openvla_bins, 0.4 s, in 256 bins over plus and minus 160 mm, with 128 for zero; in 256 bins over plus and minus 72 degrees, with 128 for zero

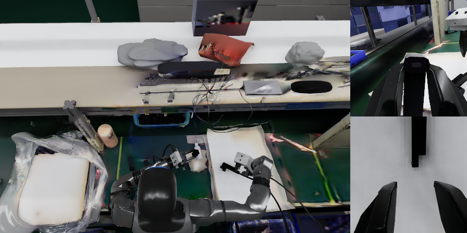R 326 258 1018, -21 40 89, 49 -75 45, 33. L 90 166 975, 93 -36 9, 37 88 -31, 20. Camera 1101, 1 -51 -86

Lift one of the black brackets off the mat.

128 128 128 128 128 128 102 134 108 151 100 130 94 0
